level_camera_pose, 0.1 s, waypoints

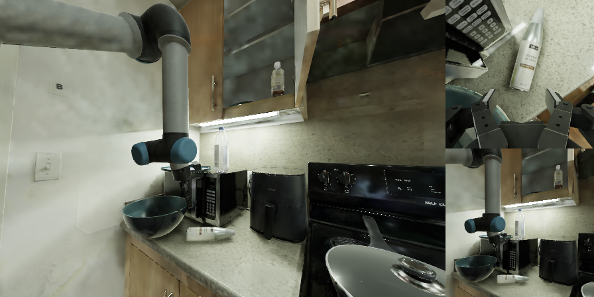R -143 196 618, 22 96 18, 35 9 -93, 63. Camera 370, 0 -6 100, 100 -1 0
R464549404522596518535509407063

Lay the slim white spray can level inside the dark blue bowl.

R473556408544590504509500400063
